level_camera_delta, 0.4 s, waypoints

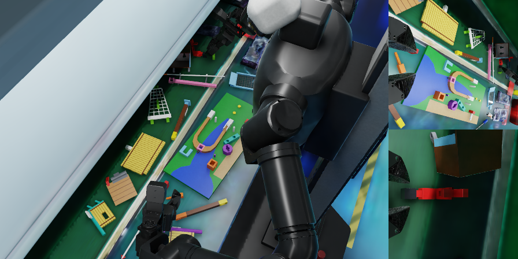R 61 1228 1264, -56 82 15, 26 0 97, 34. L -80 1075 501, 14 57 81, 99 0 -17, 30. Camera 1265, 0 83 56, 100 0 0

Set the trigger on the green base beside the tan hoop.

R491523500500500500499 L500500500500500500499
